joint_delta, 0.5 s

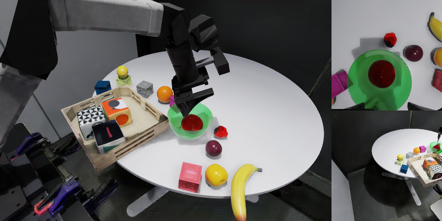R joints -21 134 123 -59 6 24, 469 -181 143, 28 -23 -93, -72 -70 -4, 74. Camera 126 -430 484, 55 52 -65, 68 -73 0

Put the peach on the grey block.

R404329230757466343500
